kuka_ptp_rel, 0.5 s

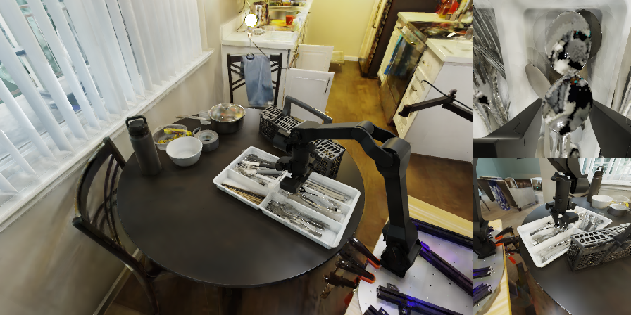R joints -7 116 89 -68 1 -11, 355 -47 67, -9 0 -100, 6 -100 -1, 34. Camera 124 561 733, 51 -58 -64, -76 -65 -2

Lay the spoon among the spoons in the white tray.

PTP_REL {A1 0.01, A2 0.04, A3 -0.12, A4 0.27, A5 -0.04, A6 0.06}
GRIP(0.0)
